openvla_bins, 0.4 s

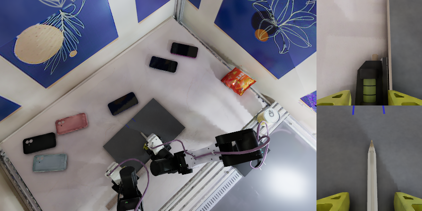R -39 171 963, -59 -42 69, 72 -66 21, 34. L -169 303 922, -42 -16 89, 70 -69 20, 28. Camera 999, 0 -29 -96

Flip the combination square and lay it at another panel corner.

128 128 128 128 128 128 0 128 128 127 128 128 128 0
